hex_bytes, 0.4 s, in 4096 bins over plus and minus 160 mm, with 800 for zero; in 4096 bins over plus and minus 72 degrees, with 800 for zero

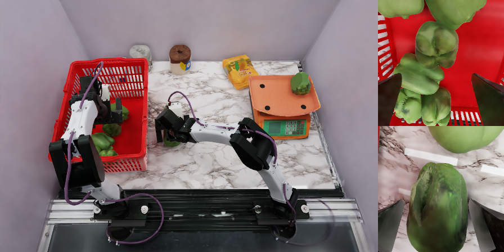R -82 931 481, -29 76 58, 95 16 26, 97. L -340 839 485, -8 92 39, 99 3 12, 100. Camera 959, 0 87 49, 100 0 0

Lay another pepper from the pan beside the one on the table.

80F80280480080080076E800800800800800800074
